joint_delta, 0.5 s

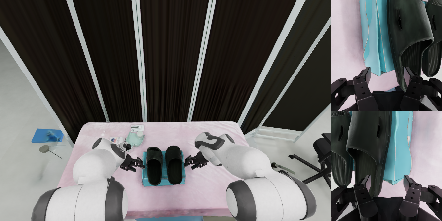R joints -7 -6 12 -151 49 131 -84, 396 -124 168, -6 55 -83, 7 -83 -56, 58. L joints 13 -11 -7 -155 -48 130 -4, 378 192 169, 1 -55 -83, 3 -83 55, 58. Camera -106 48 1165, 70 -2 -71, 0 -100 2

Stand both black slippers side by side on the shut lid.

R461447471500437436513501 L544452528510576429481501
